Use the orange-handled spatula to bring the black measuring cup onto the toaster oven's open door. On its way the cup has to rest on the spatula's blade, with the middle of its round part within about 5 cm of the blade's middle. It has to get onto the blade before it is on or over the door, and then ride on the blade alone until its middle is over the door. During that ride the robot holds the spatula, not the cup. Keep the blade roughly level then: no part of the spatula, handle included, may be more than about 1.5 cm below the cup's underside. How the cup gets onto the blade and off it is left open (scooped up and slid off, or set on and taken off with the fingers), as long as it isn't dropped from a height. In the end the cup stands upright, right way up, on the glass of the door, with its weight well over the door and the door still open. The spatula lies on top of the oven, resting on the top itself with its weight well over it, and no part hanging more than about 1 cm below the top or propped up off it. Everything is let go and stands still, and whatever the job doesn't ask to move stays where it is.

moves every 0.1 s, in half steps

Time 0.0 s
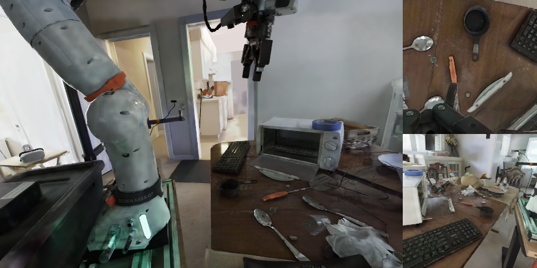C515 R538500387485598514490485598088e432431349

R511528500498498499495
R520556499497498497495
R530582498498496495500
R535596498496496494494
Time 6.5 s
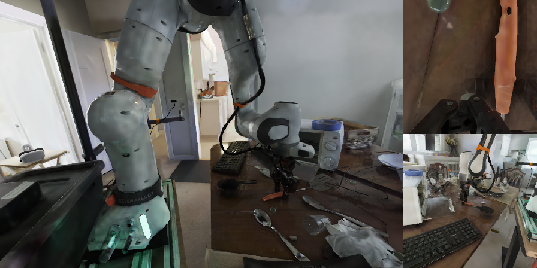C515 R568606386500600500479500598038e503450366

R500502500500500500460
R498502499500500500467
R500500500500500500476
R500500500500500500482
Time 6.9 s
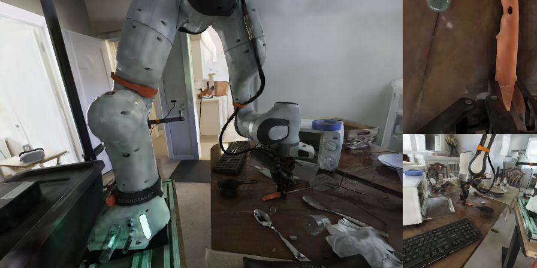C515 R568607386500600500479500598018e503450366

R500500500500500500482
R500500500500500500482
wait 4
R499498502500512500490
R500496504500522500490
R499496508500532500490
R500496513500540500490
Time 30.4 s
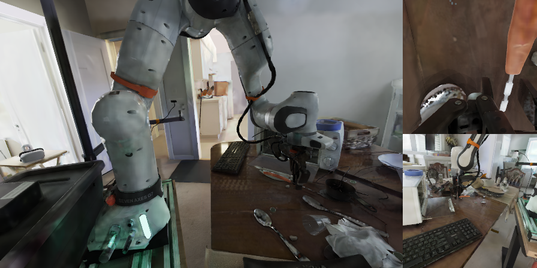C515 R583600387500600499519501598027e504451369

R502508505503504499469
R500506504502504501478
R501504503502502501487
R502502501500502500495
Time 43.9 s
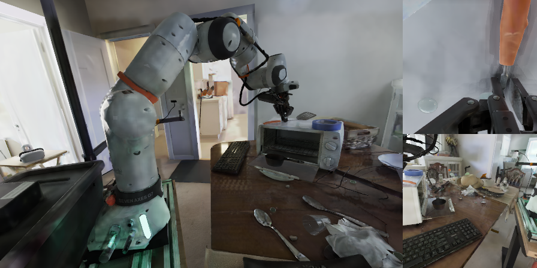C515 R613555476525596515475492597019e507467392

R499500497500500500515
R499500497500500500507
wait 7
R483464487
R470428476499500502500
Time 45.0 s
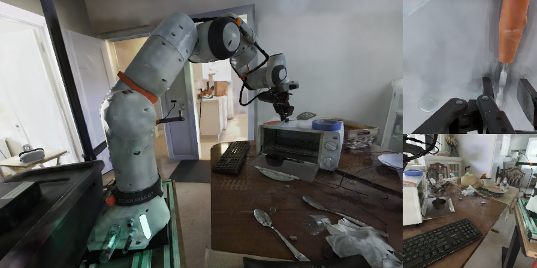C515 R613555476525596515475492597030e506466391

R445408452495500509500
R420398428489502517500
R406410414487502523500
R402426414489500524500
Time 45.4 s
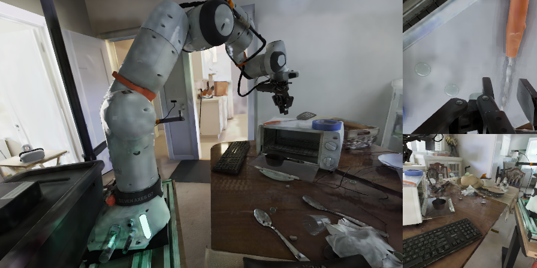C515 R607542468521597509477495597030e501457387

R404442424491500524500
R405452428493498525500
R406454431494496523500
R412456438494494521500
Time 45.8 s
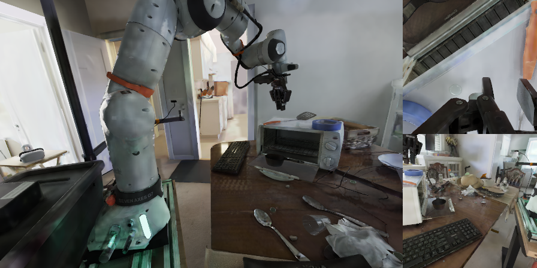C515 R598535458513599504480499598030e496450382

R426464451497494518500
R432466460498494516500
R439470464498494516500
R442472468498494516500
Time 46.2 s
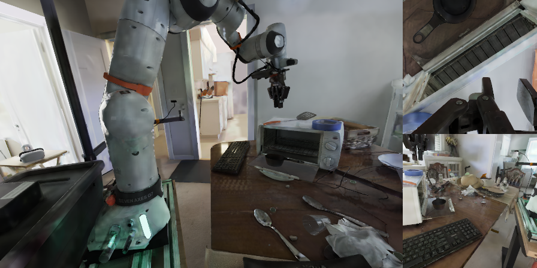C515 R592532452509600501480500598030e492446379

R446474474499494515500
R451476477500494513500
R453478483502494511500
R457480484502494511500
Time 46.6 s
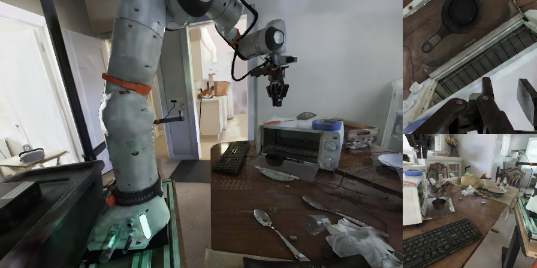C515 R589529449505600499480502598030e490444378

R457480484502494511500
R459480485502494511500
R460480487502494511500
R463482491503494510500
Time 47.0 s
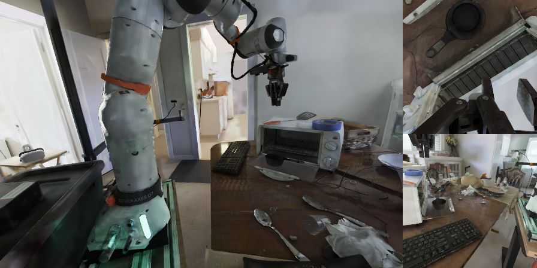C515 R587528447504600499480502598030e489443377

R468486494503494510500
R469488497503494510500
R471488498504494508500
R473488498504494508500
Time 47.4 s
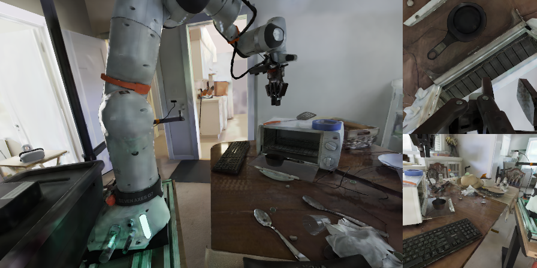C515 R586528446503600498480502598030e488442376

R473488498504494508500
R477488498502496507500
R485492499
R492496499
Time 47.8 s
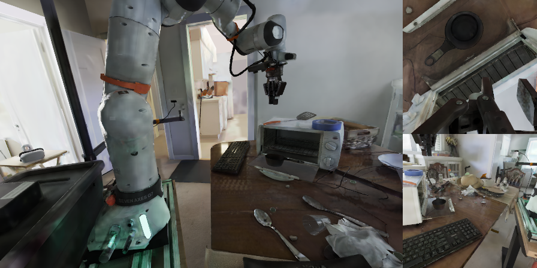C515 R583526446500600499478501598030e487442376

hold
hold
R502504501
hold
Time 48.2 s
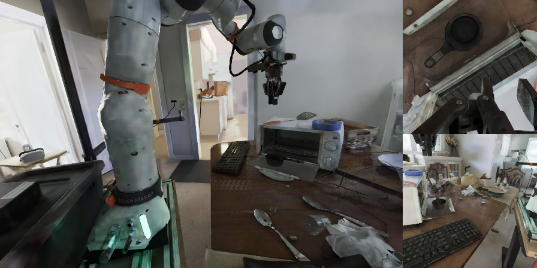C515 R582526446499600499478501598030e487441375

R504500501
R504500501
R504500501
R504500501
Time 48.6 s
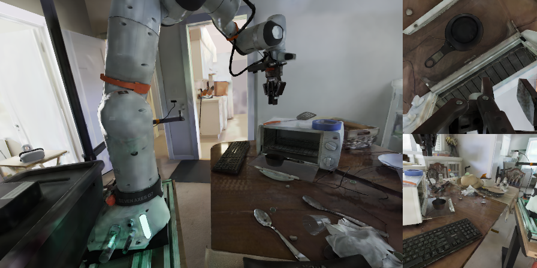C515 R582526446499600499478501598030e487441375

R504500501
R504500501
R504500501
R504500501
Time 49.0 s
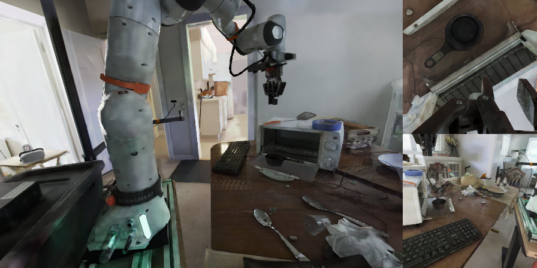C515 R582526446499600499478501598030e487441375

R504500501
R504500501
R504500501
R503500503
